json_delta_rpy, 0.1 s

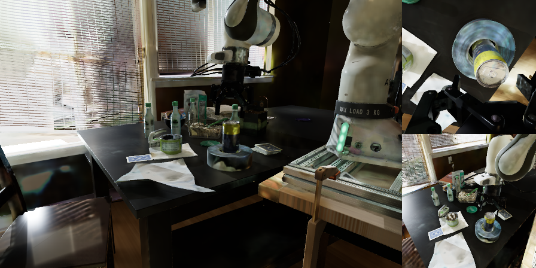R 341 139 160, -2 15 -99, -98 -22 -1, 88. Camera -184 778 309, 70 -67 -24, -70 -72 0

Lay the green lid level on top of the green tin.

{"arm": {"position": {"x": 12.7, "y": -5.2, "z": -4.1}, "rotation": {"roll": -0.6, "pitch": -0.1, "yaw": -1.4}, "grip": 1.00}}
